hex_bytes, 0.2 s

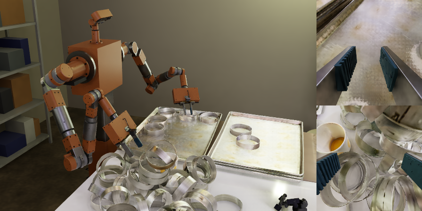R -101 688 1334, 54 82 -19, -35 1 -94, 88. L 184 759 1951, 10 70 -70, -99 0 -14, 31. Camera 853, 0 34 94, 100 0 0

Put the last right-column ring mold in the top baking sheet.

800800800800800800000715A777466DB7F7938A35
